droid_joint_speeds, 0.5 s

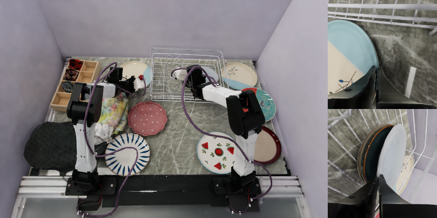R joints 23 118 77 -1 21 -55, 516 -178 90, 80 -5 -60, 55 -34 76, 6. L joints -10 127 77 6 41 61, 507 136 24, 42 -74 -52, -89 -23 -40, 7. Camera -187 50 964, 51 -4 -86, -1 -100 4

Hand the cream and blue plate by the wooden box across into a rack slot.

[0.02, -0.08, 0.03, -0.11, 0.01, 0.02, 0.68, 0.05, -0.03, 0.08, -0.04, 0.06, 0.10, 1.00]
